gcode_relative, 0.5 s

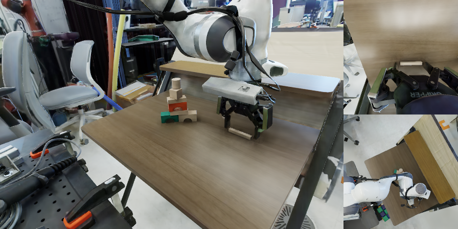R 728 -160 7, 1 0 -100, -1 100 0, 89. Camera 282 -396 323, 56 69 -45, 75 -66 -8

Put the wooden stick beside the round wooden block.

G91 G1 X-16.2 Y67.1 Z95.4 A-0.1 B0.1 C2.2 S88.6
